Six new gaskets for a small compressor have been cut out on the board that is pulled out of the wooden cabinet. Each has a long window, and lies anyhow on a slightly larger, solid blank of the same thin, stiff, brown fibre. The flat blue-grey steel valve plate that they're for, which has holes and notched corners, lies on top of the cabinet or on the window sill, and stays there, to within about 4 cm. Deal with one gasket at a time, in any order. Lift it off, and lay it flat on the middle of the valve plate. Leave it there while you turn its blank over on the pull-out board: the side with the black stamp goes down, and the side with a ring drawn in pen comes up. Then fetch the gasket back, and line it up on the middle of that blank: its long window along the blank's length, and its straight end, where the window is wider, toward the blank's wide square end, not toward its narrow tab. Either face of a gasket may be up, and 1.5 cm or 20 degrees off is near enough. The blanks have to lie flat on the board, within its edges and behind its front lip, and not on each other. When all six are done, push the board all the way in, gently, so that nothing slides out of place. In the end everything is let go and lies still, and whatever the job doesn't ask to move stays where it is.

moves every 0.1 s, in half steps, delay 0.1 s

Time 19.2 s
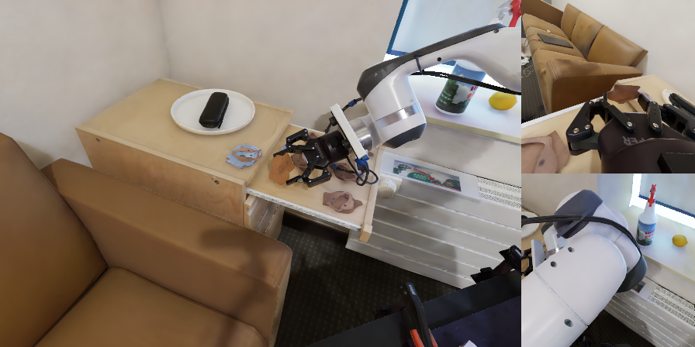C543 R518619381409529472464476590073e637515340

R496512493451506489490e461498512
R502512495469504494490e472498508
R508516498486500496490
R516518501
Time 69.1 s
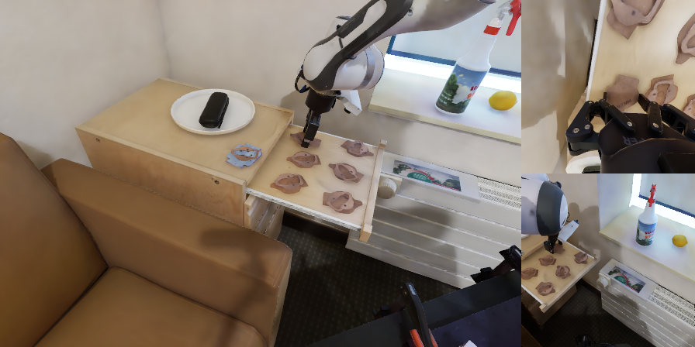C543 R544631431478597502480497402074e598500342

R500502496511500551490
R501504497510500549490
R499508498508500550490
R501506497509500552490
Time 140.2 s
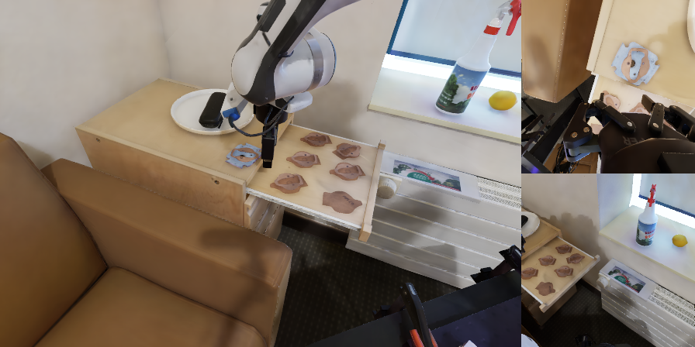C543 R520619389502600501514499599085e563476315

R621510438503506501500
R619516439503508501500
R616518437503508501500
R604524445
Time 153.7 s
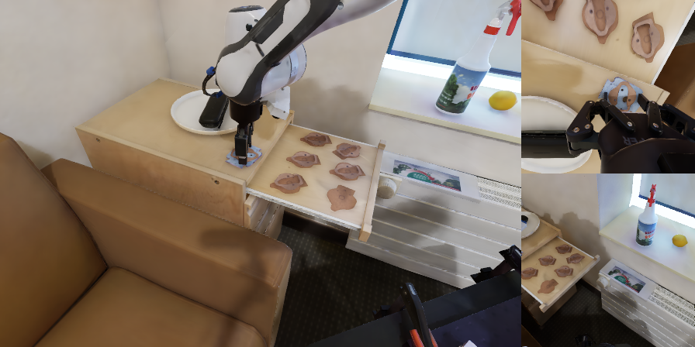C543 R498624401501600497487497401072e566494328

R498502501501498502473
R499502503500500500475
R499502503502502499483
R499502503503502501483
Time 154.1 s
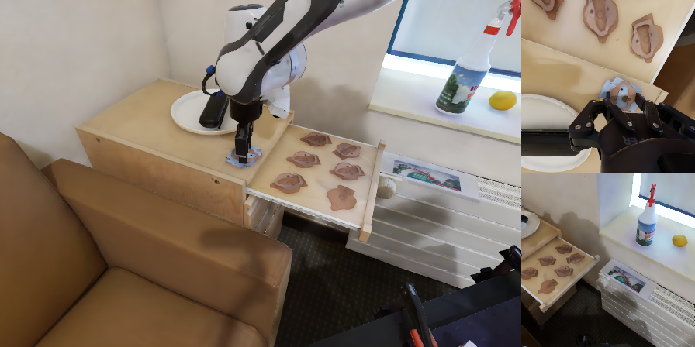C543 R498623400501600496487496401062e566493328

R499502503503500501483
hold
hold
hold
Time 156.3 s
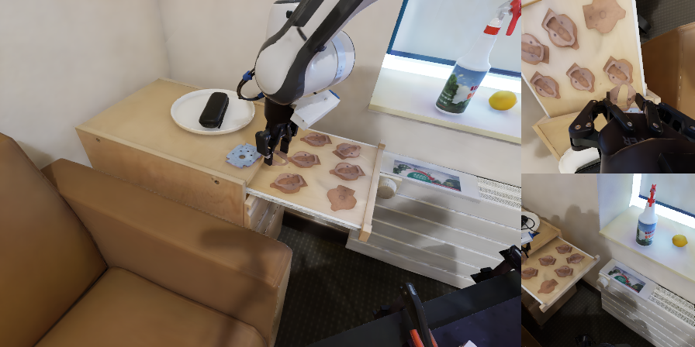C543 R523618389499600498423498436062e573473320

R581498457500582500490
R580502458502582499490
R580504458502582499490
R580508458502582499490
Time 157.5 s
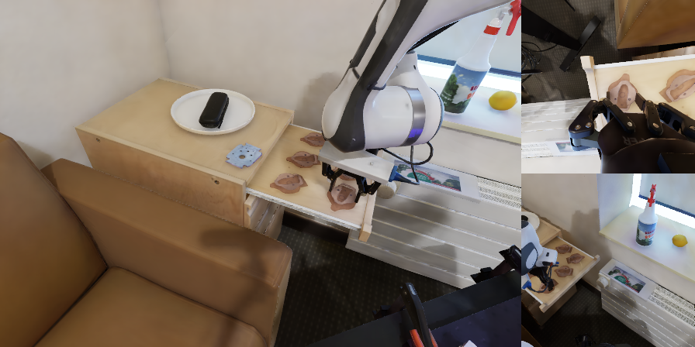C543 R560629371500600500416500554062e574467316

R497514499
R497508499501500502514
R496502502501500502509
R496498502500500500509
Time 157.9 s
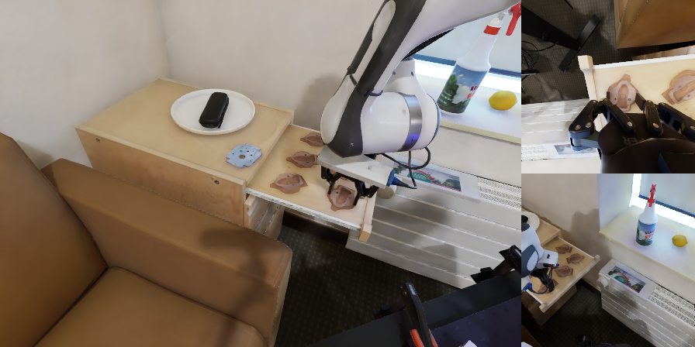C543 R560632372499600501416499554065e573469318

hold
hold
hold
hold
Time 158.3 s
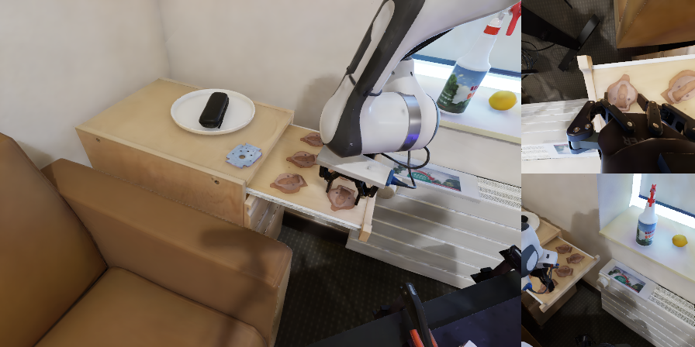C543 R560632372499600501416499554070e573469317

hold
hold
hold
R502486499
R502474499
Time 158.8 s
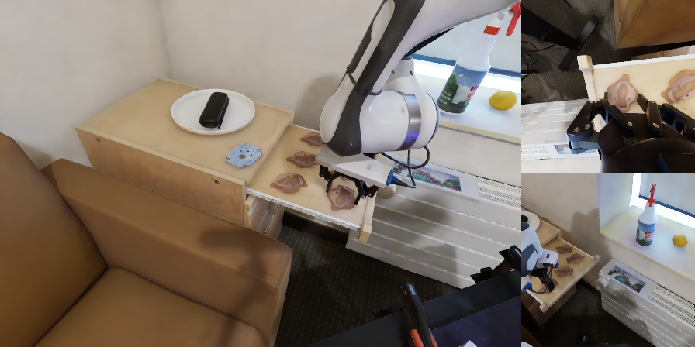C543 R559631372499600501416499554070e574468317

R522458502500514504500
R541452505500526504500
R567468512502546508500
R571484515503562510500
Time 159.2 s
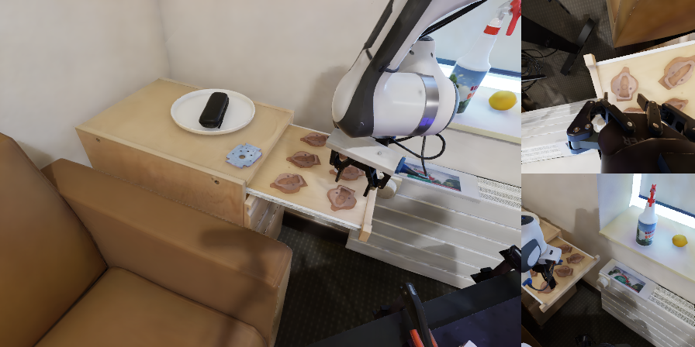C543 R567622374496600502430496571070e580463315

R570500513502568512500
R564502514501572515500
R558500515499572516500
R559500514499572514500
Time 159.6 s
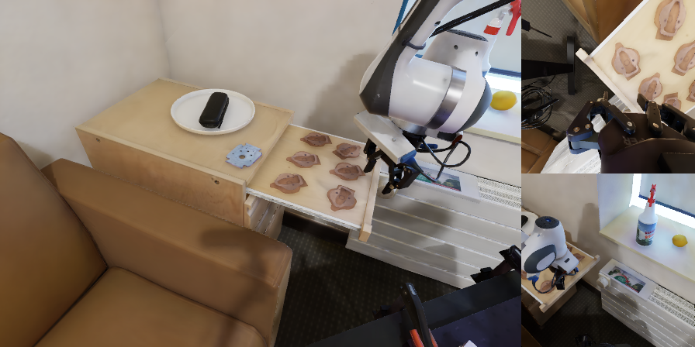C543 R582622376488599506478491597070e590461318

R562502515495570516500
R563502516496570518500
R560520520495558516500
R551538520495544512500
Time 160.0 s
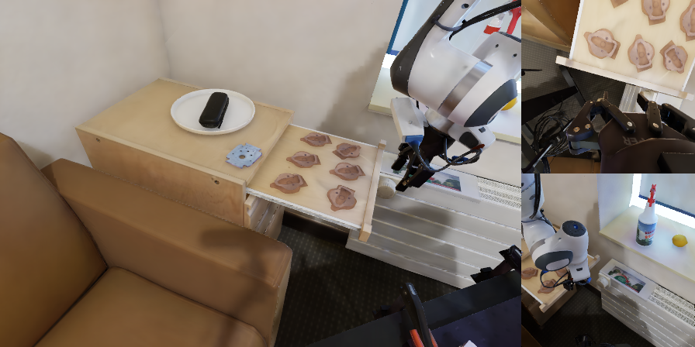C543 R596622380481598511529495595070e600463322

R509564518496526505500
R479574516499512503500
R466556513
R480532513
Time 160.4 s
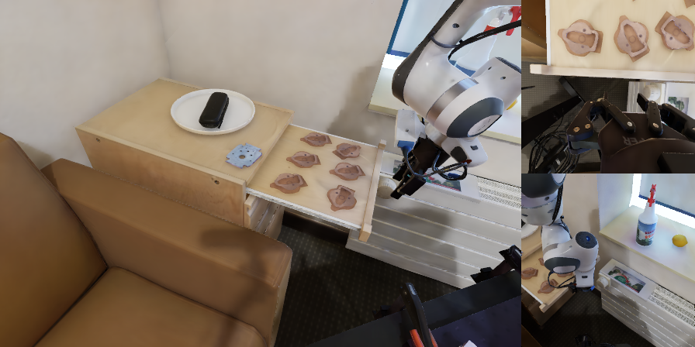C543 R594636382479597511541499591070e603471329

R495504512
R497500504
hold
hold
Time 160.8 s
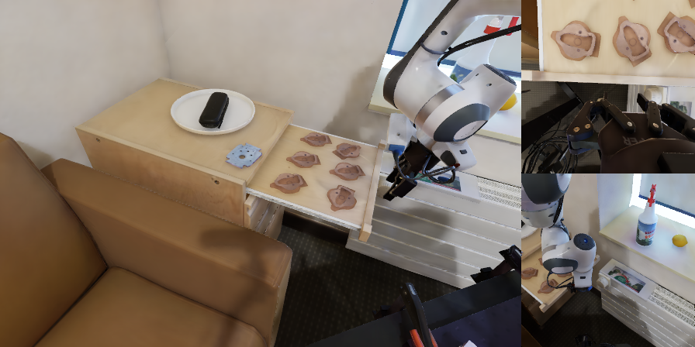C543 R594636384479597511541498591070e603474331

R496502502
R493502504
R488502507
R487502505
R488502507
R490504507
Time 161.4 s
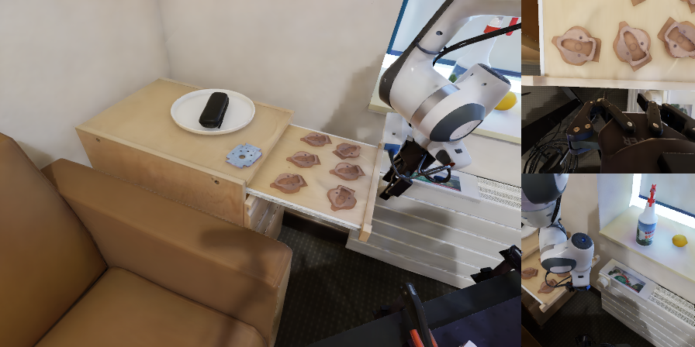C543 R591636384479597511541498591070e602474331

R490504507
R489504506
R488502507
R486500507
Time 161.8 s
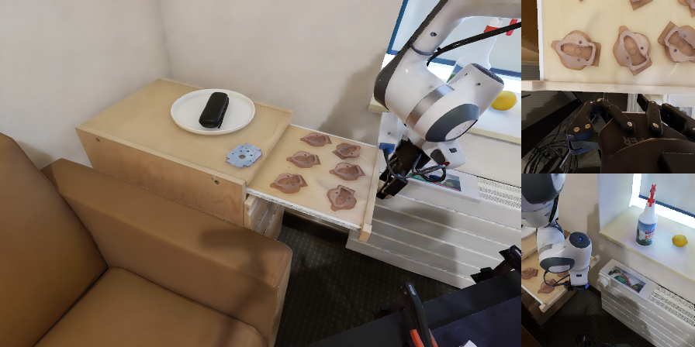C543 R589637385479597511541498591070e600475332

R479502511
R473502514
R468502517
R466502518
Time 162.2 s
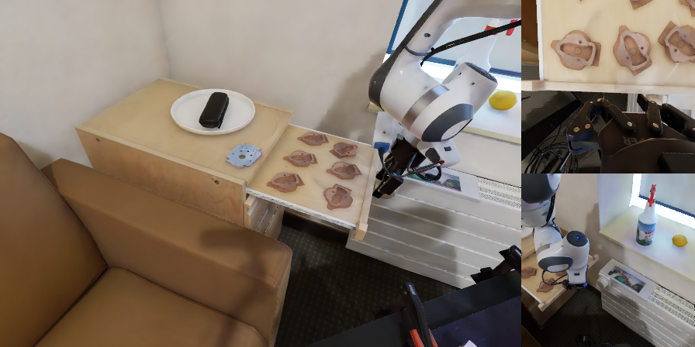C543 R586637387479597511541498591070e597475332

R460502519
R457502521
R448504525
R441504529
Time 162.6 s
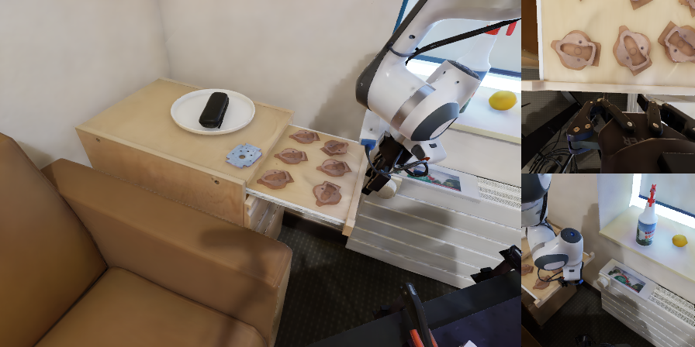C543 R580637390479597511541498591070e593477332

R435504532
R435504532
R439504530
R441504529
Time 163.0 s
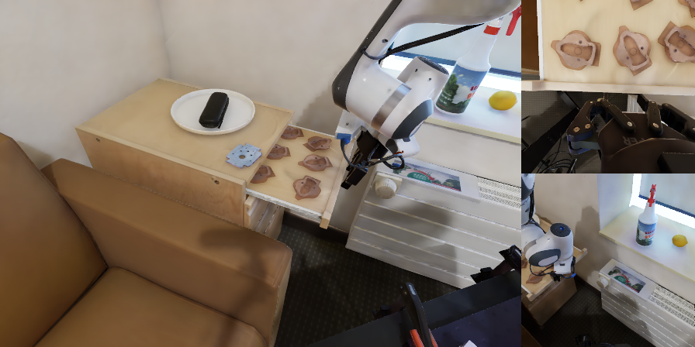C543 R567637395479597511541498591070e585480331

R441504529
R439506530
R437506531
R439506530
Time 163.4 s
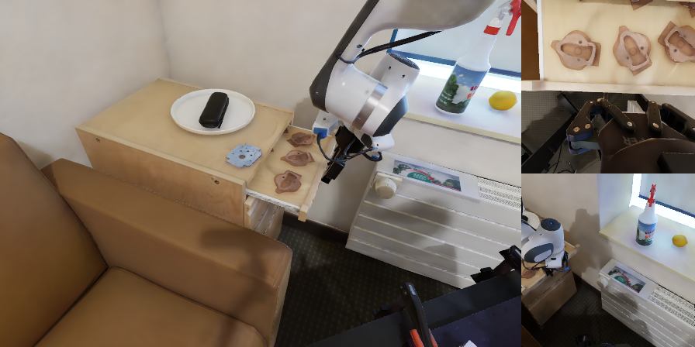C543 R553638401479597511541498591070e576484330

R441504529
R443504530
R443504530
R442504531
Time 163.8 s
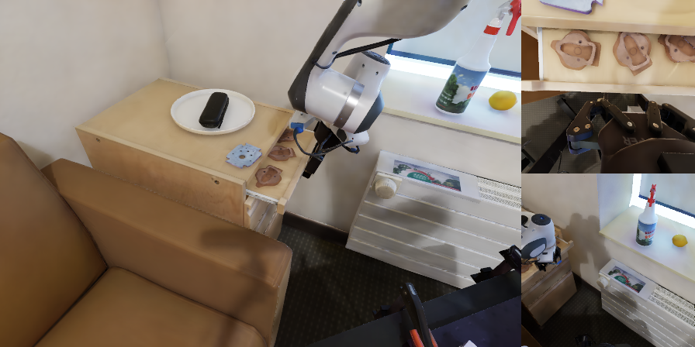C543 R541639407479597511541498591070e569489328

R447504528
R450504526
R463504520
R471504518
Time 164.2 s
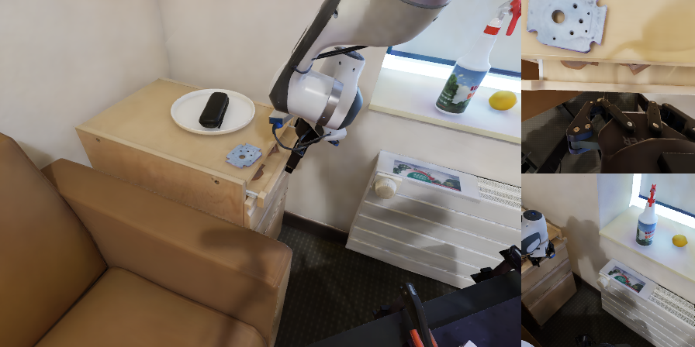C543 R530639411479597511541498591070e564494327

R480504513
R483502511
R491502505
hold
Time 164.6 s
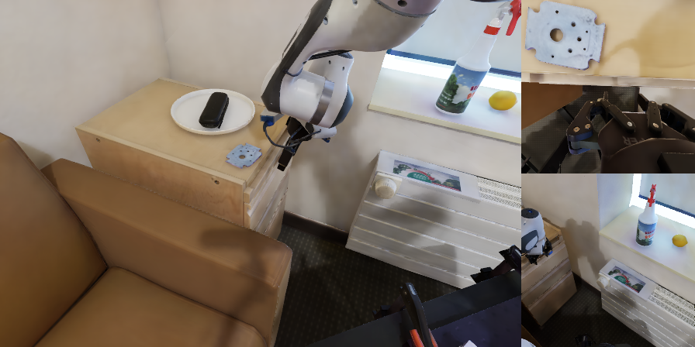C543 R526639413479597511541498591070e562497327

hold
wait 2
R497500504
R491500505
R488502507
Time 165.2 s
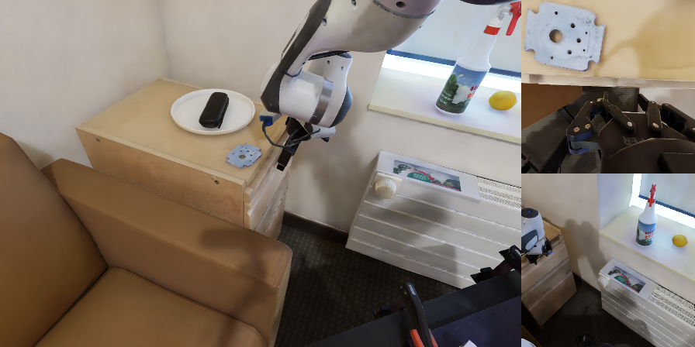C543 R526639414479597511541498591070e562497327

R488502507
R489502506
R489500506
R489500506
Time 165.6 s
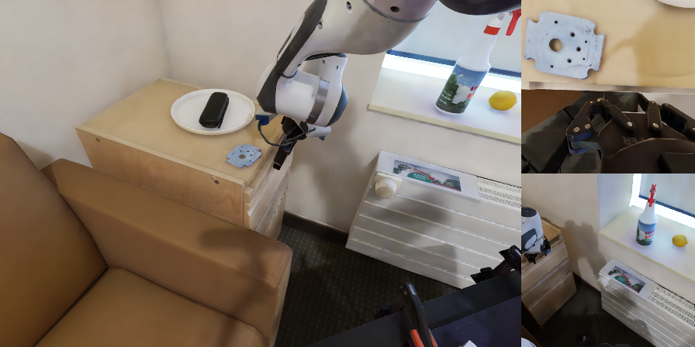C543 R523640415479597511541498591070e561499327

R489502506
R486500507
R482500509
R500500500500500500500
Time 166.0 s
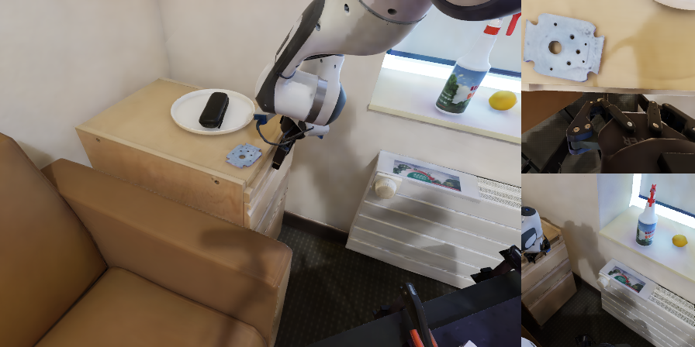C543 R523640415480597510541499591071e560499327

hold
hold
hold
hold
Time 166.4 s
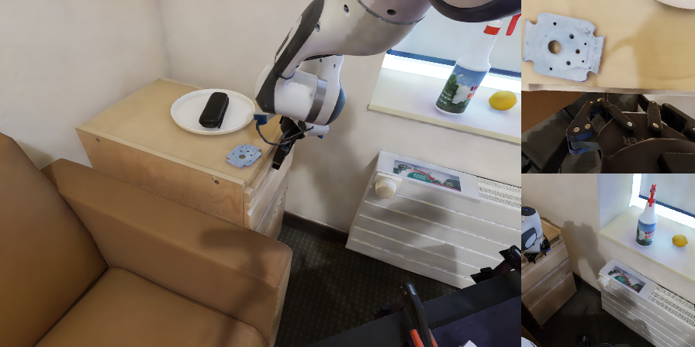C543 R523640415480597510541499591071e560499327

R509496495
R519492490
R540470481
R551452477
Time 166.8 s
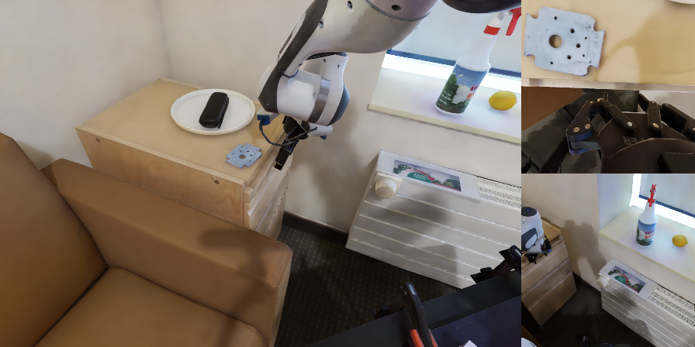C543 R526639414480597511541498591071e562496326

R558420472
R555404471
R543406475
R534420480
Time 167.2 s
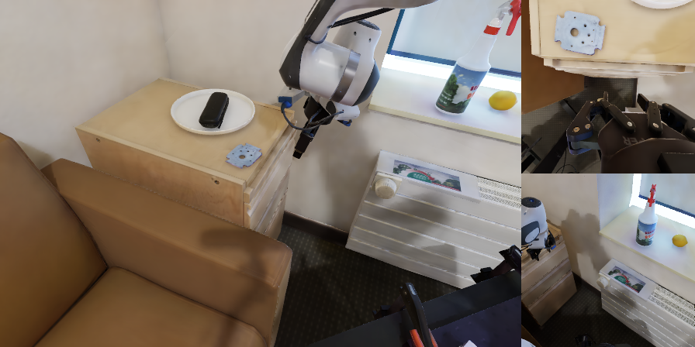C543 R538619409479597511541499591071e568479322

R521452489
R513470491
R504490495
R504498498
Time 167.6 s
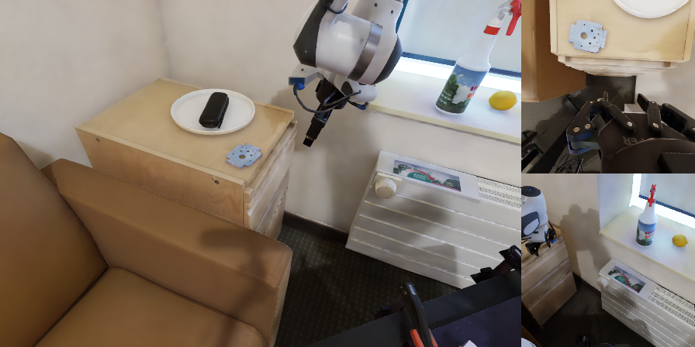C543 R541612407479597511541498591071e571471318

hold
hold
hold
hold
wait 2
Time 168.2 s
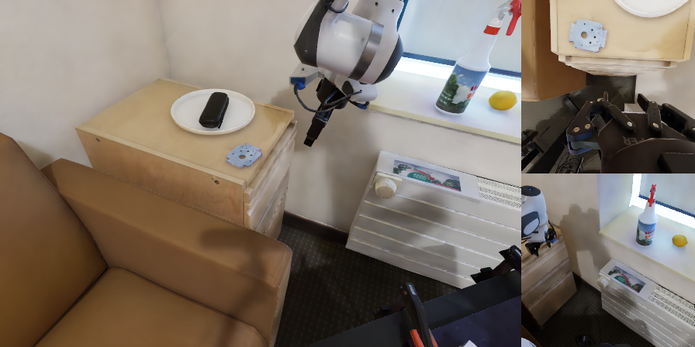C543 R541612407480597511541499591071e571471317

hold
hold
hold
hold
